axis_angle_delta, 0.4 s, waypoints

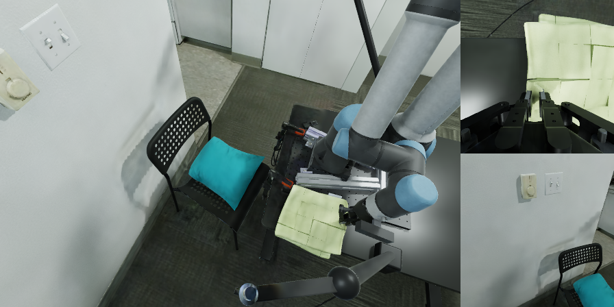R -83 229 57, 17 1 -99, 98 5 17, 9. Camera 177 589 849, 20 -49 -85, -93 -38 0

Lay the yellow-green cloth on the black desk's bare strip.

position: 0.0 0.0 0.0; rotation: 0.57 -0.66 0.48 0.2; gripper: 3.0
